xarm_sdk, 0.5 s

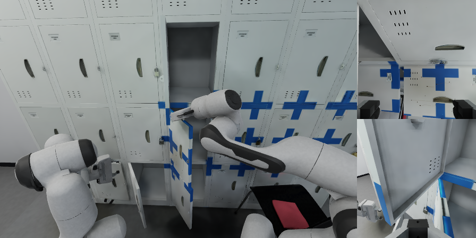R 378 -37 708, 66 58 -47, 66 -75 0, 0. L 456 399 281, 52 -84 -14, 7 -12 99, 78. Camera -294 -50 1015, 89 5 -45, 5 -100 -1
right.set_servo_cartesian([377.5, -36.5, 707.5, -179.6, -61.8, 40.7])
right.set_gripper_position(0)
left.set_servo_cartesian([456.2, 398.6, 280.5, 97.9, 0.0, 31.9])
left.set_gripper_position(845)

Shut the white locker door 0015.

right.set_servo_cartesian([329.7, -84.6, 672.3, -175.5, -56.8, 37.1])
right.set_gripper_position(163)
left.set_servo_cartesian([456.0, 398.6, 280.6, 97.9, 0.0, 31.8])
left.set_gripper_position(849)
